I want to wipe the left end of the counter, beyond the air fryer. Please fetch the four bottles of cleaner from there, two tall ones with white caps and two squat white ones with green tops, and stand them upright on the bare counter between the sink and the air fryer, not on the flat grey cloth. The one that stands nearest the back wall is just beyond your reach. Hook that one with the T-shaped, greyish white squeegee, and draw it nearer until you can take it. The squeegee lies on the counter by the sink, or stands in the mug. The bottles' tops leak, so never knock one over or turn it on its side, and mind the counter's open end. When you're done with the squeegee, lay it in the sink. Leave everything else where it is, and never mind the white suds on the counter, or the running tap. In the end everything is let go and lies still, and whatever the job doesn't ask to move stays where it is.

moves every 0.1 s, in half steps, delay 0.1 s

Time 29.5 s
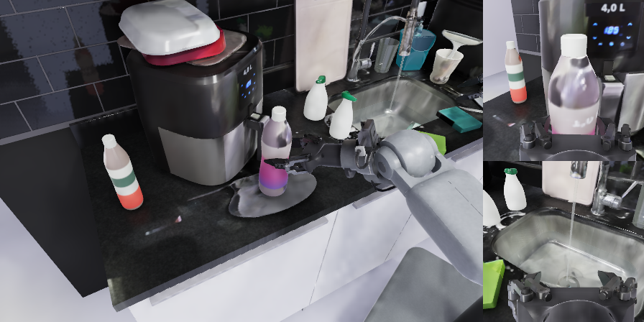C543 R673642481429558539549502587090e807555428 L518626390420534548552501585073e605610273

L573496604500516500490
L558496617501518501490e478514573
L527500621500514500490e469506586
L508504623500512500490
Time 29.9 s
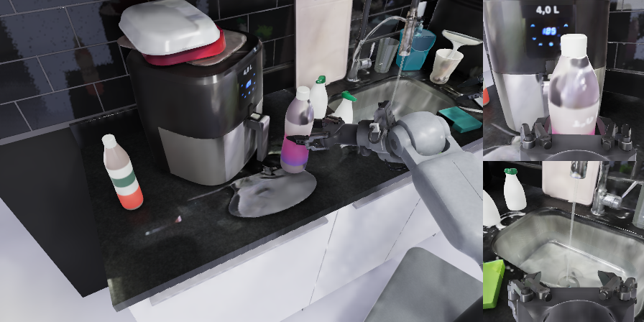C543 R673642481429558539549502587090e807555428 L531626412426535558562501579073e603614285

L491504623499512501490
L483510621497512500490
L476510620497510500490
L476508620500510500490
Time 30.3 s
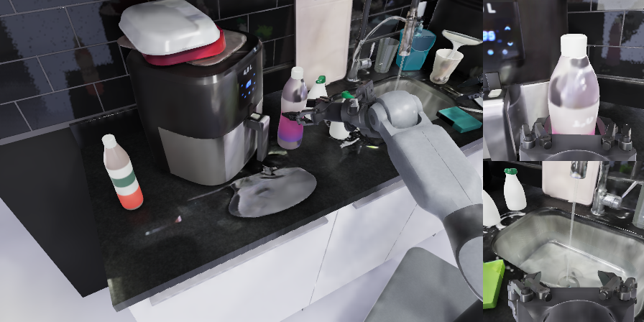C543 R673642481429558539549502587090e807555428 L531626435431534564568501573073e599614303

L477508618500510500490e478466600
L476510614497510500490e482460601
L479524587497506500490
L484538559497504500490
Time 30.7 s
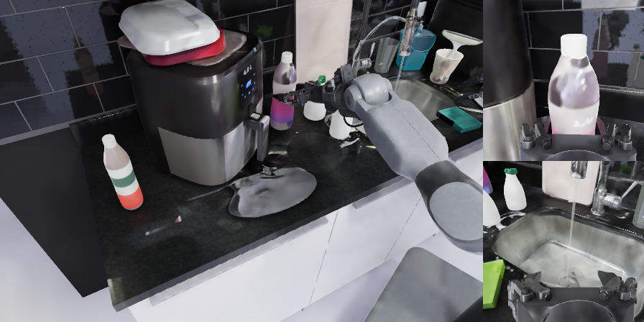C543 R673642481429558539549502587090e807555428 L526627463437534570574500567073e595608325

L491550527
L495540509
L500522503
L506510503
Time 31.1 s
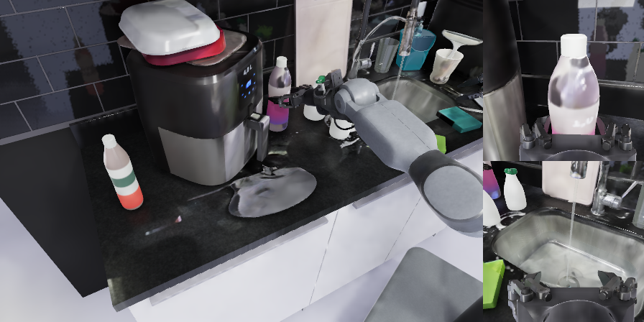C543 R673642481429558539549502587090e807555428 L524635468438535570575501566073e596607332

L507504504
L507502504
L506502503
L506502503
L504500504
L503500503
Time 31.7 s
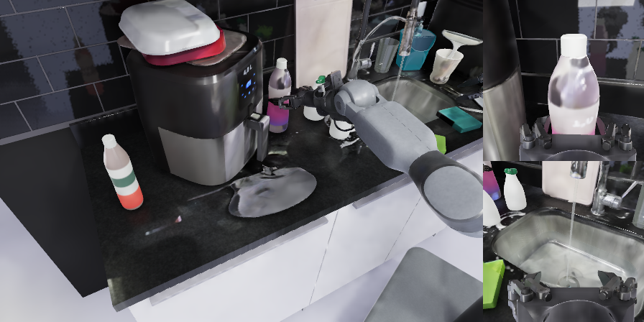C543 R673642481429558539549502587090e807555428 L524636468438535570575501566073e596607332

hold
hold
hold
R513494512500506503500 L500502500
R526486525502512507500 L500506500
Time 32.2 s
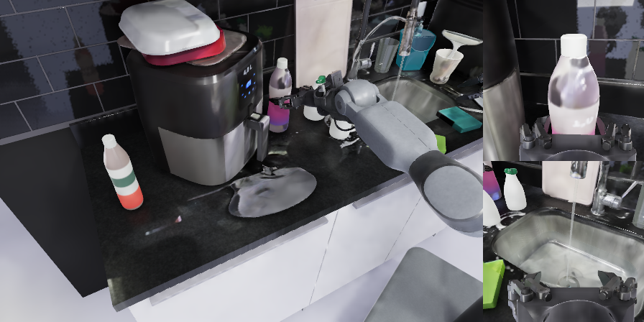C543 R674642481429558539549502587090e808555427 L524636468438535570575501566073e596607333

R548474548503522514500 L500506500501500499517
R567468563502528518500 L500506500500500500517
R582466574501534520500 L512502484500500500514
R586460581502538521500 L524502468
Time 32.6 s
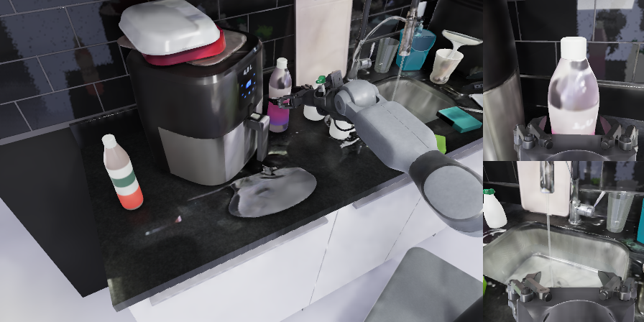C543 R683636491430550551562507578090e812556417 L525634468438533571575501566087e596608331

R586458581504536523500 L543498439
R588458582505536521500 L558490420
R588458582505538521500 L572474408504510498500
R585458579504538523500 L577464403507516498500
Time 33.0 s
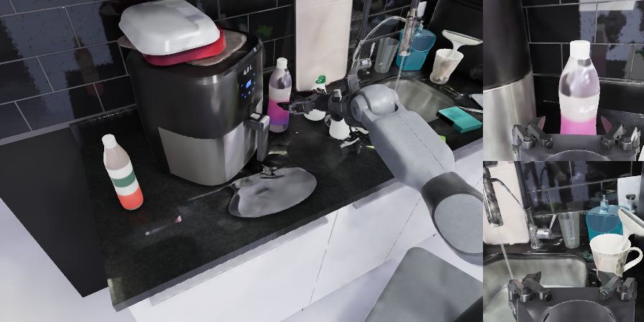C543 R700627507438538569578516561090e815560405 L533631455438533571576501566088e596611316

R580460575502534521500 L571458397510520501500
R577460572504532520500 L574452403511524502500
R560468556505524515500 L580460405511526502500
R541478538503518511500 L593462415514528502500
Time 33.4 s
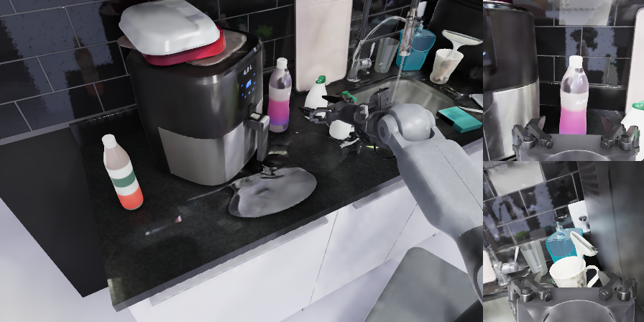C543 R716619522451528583587528542090e815565398 L546620435449525582585497553088e597608288

R522490520500510506500 L611478428516530501500
R510496510 L621488441516532501500
R512498508 L629500456514532502500
R512498508 L628506466514530502500
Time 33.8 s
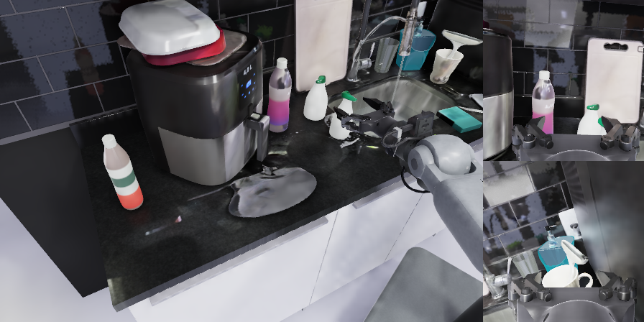C543 R718618525454526585587531538090e815567398 L568613422468511594594494532088e600598265

R510498507 L632516476513532501500
R510498507 L634520480513532501500e529504472
R510498507 L621518482513528501500e529514481
R510498507 L608516484511524500500
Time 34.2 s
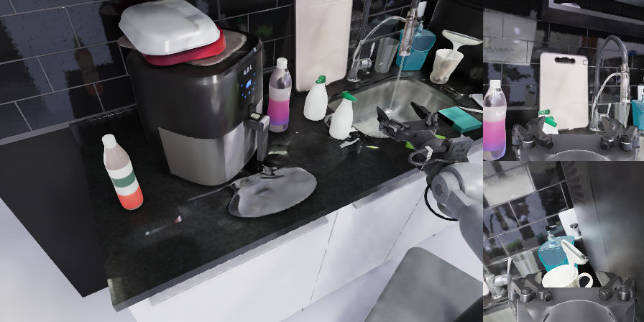C543 R718618525454526585587531538089e815567398 L596612418491498600600495508088e604595257

R510498507 L579516489508518500500
R510498507 L556518492504512498500
R510498507 L524516495
R510498507 L507516496
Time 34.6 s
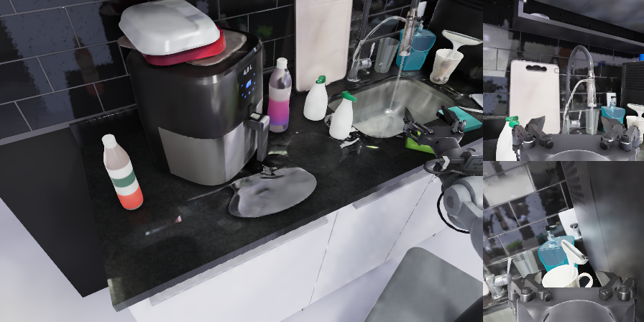C543 R718618525454526585587531538089e815567398 L610612416503490599600496496088e607597256

R510498507 L501512499
R510498507 L501512499
R510498507 L500512497
R510498507 L500512497
R510498507 L500510500
R510498507 L500508500
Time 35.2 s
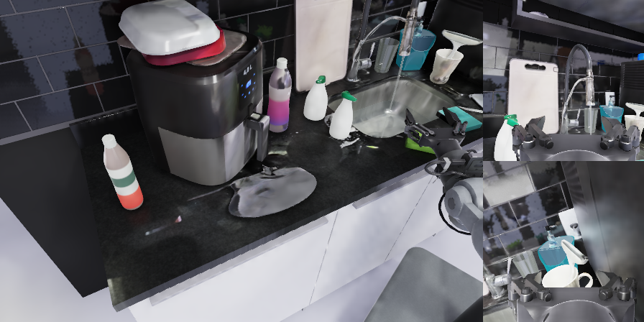C543 R718618525454526585587531538089e815567398 L611613416504491600600495496088e607597255

R510498507 L499504499
R512498508
R510498507
R510498507
R506502511507512496495
R500506514511522491495
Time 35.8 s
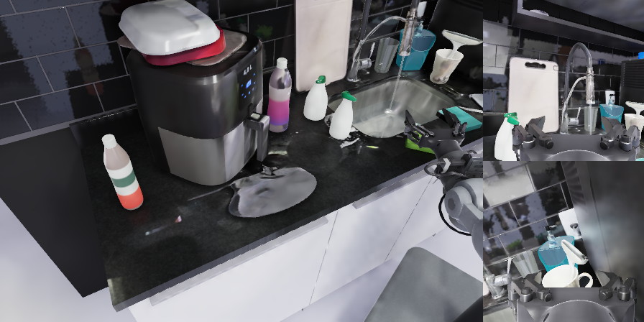C543 R719618525456526586588530537088e815568399 L611614416504491600600495496088e607597255

R488512516512528490490
R471516514514528488492
R457516523510516493493
R456512535506506497500
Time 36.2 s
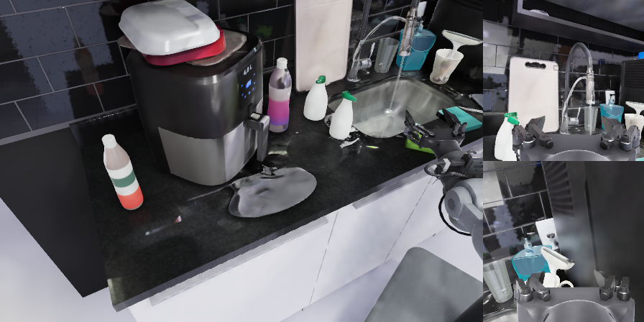C543 R719620529477520595596520519078e811572412 L611614416504491600600495496088e607597255

R476508552
R479506552
R482504552501498499495
R482506549501498499495
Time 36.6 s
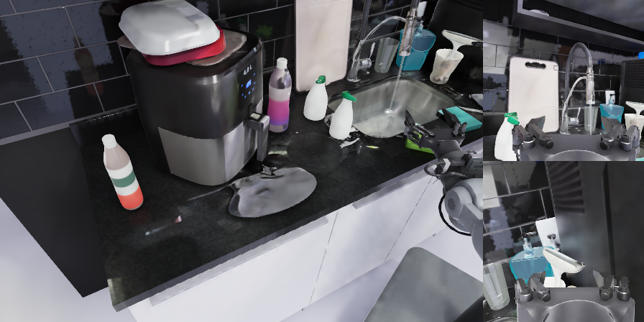C543 R714623538480519596597518517076e805573426 L611614416504491600600495496088e607597255

R476500535501500499481
R471498519501500499483
R466494510501498501474
R471496508500500500483
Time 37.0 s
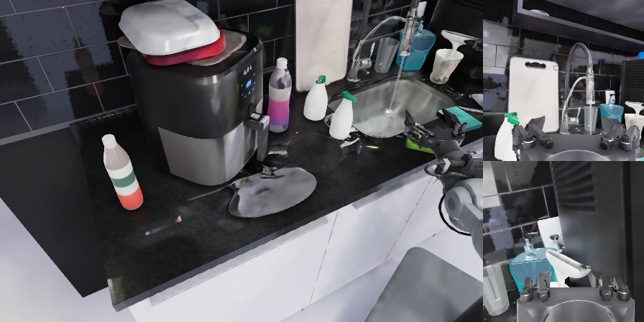C543 R710623544479519596597518517055e801572434 L611614416504491600600495496088e607597255

R483496506500500500460
R490494505500498500460
R500500503500500500466
R501502501500500500486
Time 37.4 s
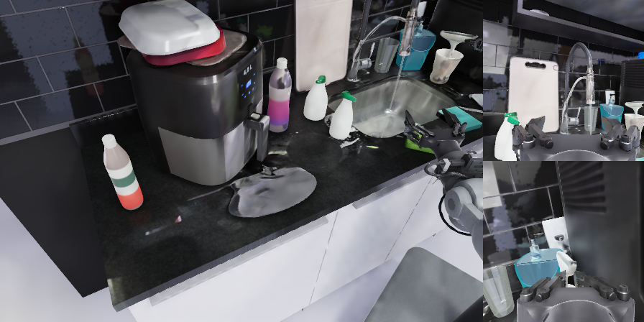C543 R707623545479519596597518518013e799571437 L611614416504491600600495496088e607597255

R503502500500500500489
R501502501500500500489
R501502501500500500489
R501484499
R500466497
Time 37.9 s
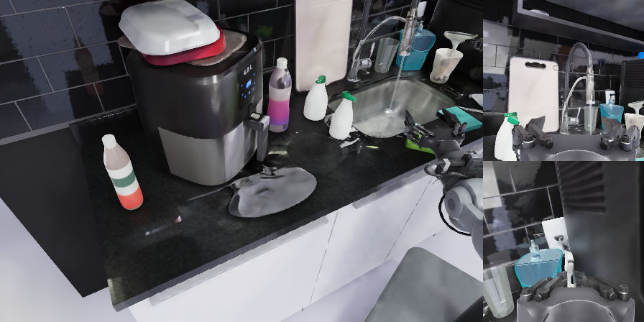C543 R707622545479519596597518518011e799571436 L611614416504491600600495496089e607597255

R498438496
R498422496
R498412496
R498412496
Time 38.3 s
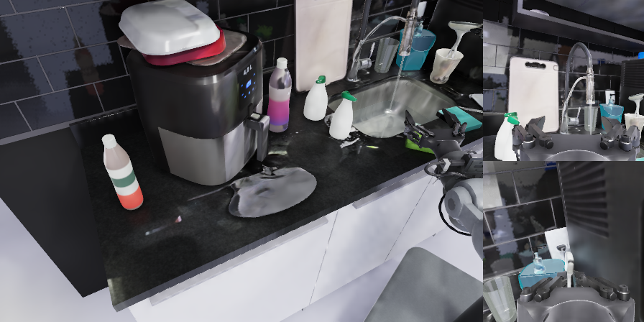C543 R707611544479519596597517518011e802572432 L611614416504491600600495496089e607597255

R498410496
R498410496
R498426496
R500440497
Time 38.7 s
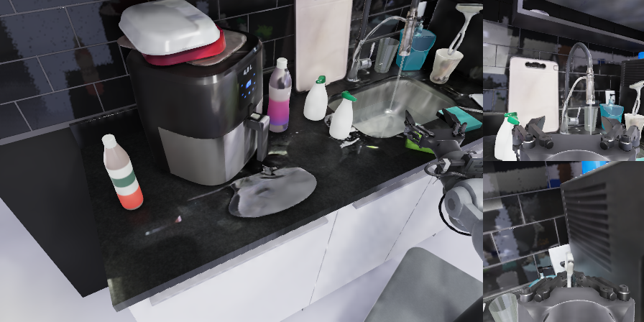C543 R707595543479520596597517518011e803573429 L611614416504491600600495496089e607597255

R499466499
R497482500
R499496499
R499496499
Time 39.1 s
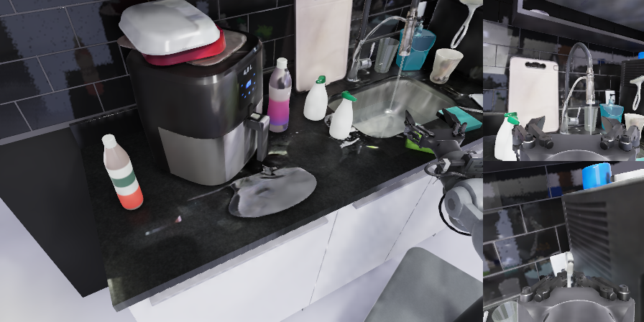C543 R707590543479519596597518518011e804574428 L611614416504491600600495496089e607597255

R497496497
R497496497
R499496499
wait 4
R498498482499498501490
R496498461496494504490
R490500425490484510490
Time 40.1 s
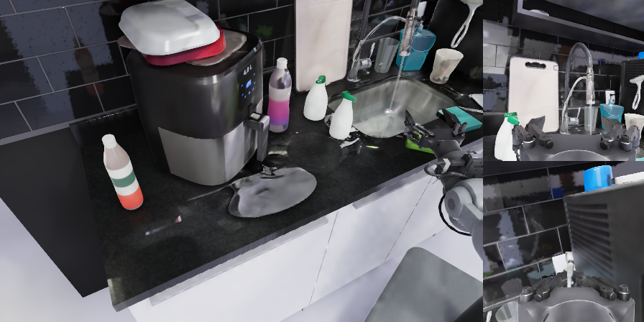C543 R706589541477519596596519519011e804575425 L611614416504491600600495496089e607597255

R490500400486478515490
R483500389484478520490
R473504385482476522490
R454506388482472522490
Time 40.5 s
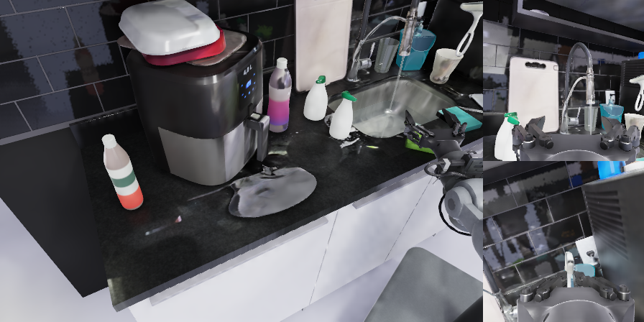C543 R700588520459524588589532533011e809581408 L611614416504491600600495496089e607597255

R443510397482472522490
R426514409480470522490
R415516418480470522490
R401518430482470522490
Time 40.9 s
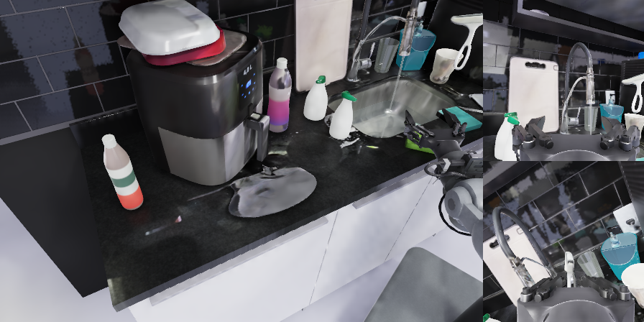C543 R686590500437527573573551545011e810583396 L611614416504491600600495496089e607597255

R392520434481470520490
R389522440482468519490
R386518443484468520490
R388522444481470520490
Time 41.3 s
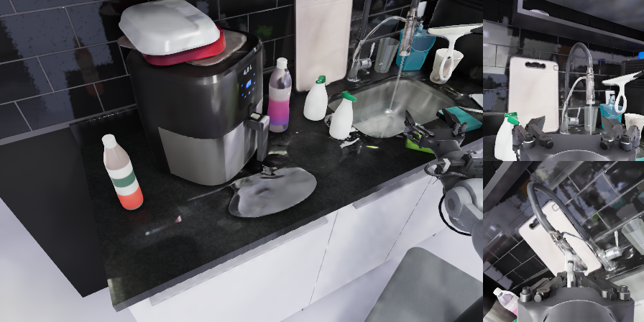C543 R664593486419523554553568551011e808584406 L611614416504491600600495496089e607597255

R385522442482468519490
R385524442482468519490
R386524440482468519490
R392522443485468516490
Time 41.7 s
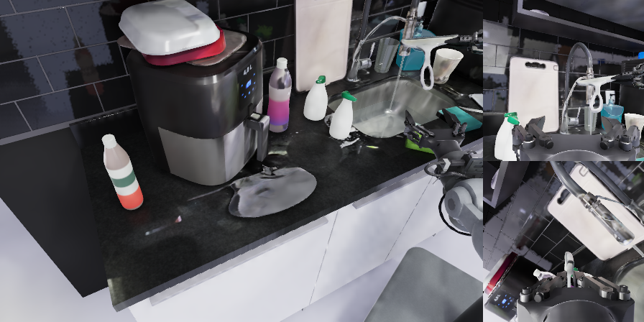C543 R643596476408516535533580550011e803582424 L611614416504491600600495496089e607597255

R398522448488470516490
R424516464492478512490
R446508479493486507490e458582499
R471494492497494506490e478570482
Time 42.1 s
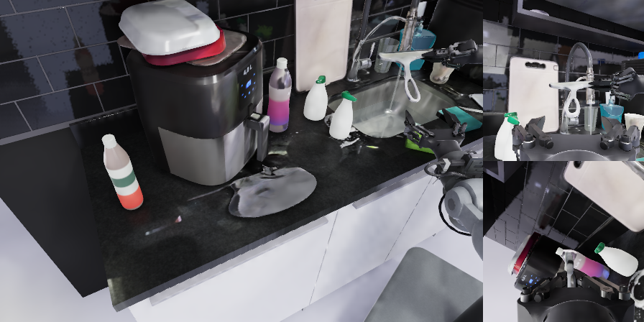C543 R623601464401507513513588546011e790581443 L611614416504491600600495496089e607597255

R490492505497502506490
R499500504
hold
hold
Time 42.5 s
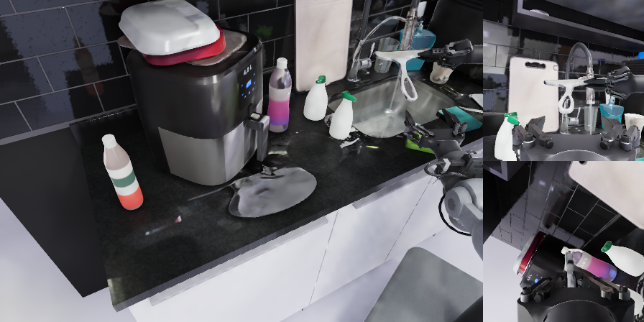C543 R620600464401505512510589546011e788589441 L611614416504491600600495496089e607597255

hold
hold
hold
hold
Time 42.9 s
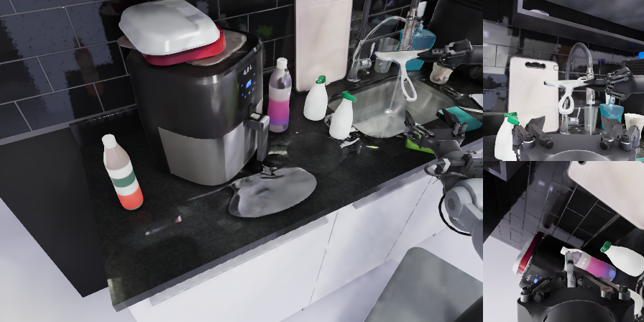C543 R620600464401505512510589545011e788589441 L611614416504491600600495496089e607597256

hold
L495500514501502499489
L490500529503504500489
L486500544503506500479
L488500554503506500485
